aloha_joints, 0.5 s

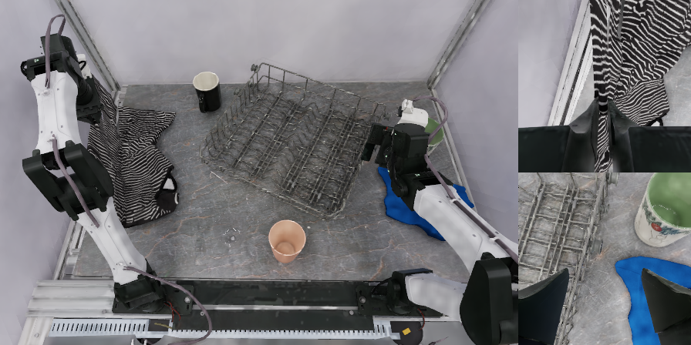R joints 9 70 40 -1 18 11, 363 -303 148, 85 -19 -50, -24 -97 -3, 88. L joints 21 121 126 -68 -7 1, 443 492 195, 39 28 -88, 38 -92 -13, 9. Camera -110 17 858, 49 3 -87, 1 -100 -3
[0.360, 2.109, 2.196, -1.179, -0.130, 0.011, 0.11, 0.153, 1.221, 0.702, -0.019, 0.308, 0.200, 1.00]

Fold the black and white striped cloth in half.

[0.372, 2.157, 2.253, -1.204, -0.157, -0.013, 0.00, 0.153, 1.221, 0.702, -0.019, 0.308, 0.200, 1.00]
